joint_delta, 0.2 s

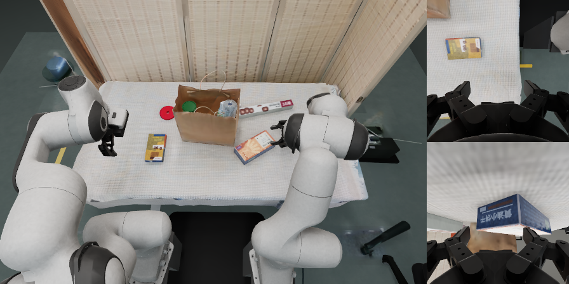R joints -5 41 -18 -109 67 100 -16, 554 -265 55, 4 85 -52, -100 5 0, 85. L joints 8 -43 13 -152 8 111 59, 306 378 319, 2 -1 -100, -100 -2 -2, 85. Camera -122 -13 1114, 50 3 -86, 8 -100 0

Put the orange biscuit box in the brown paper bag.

R499505499498501507489499
